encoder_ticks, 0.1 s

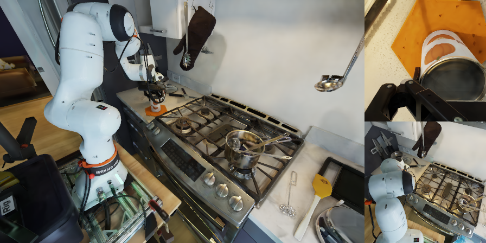R joints 26 25 7 -118 -6 152 5, 527 342 92, 11 8 -99, -54 84 0, 77. Camera -70 -517 630, 59 56 -59, 68 -73 -1
2342,2328,2126,703,1979,3773,2099,77

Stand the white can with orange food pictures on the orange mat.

2341,2326,2127,705,1979,3765,2096,37
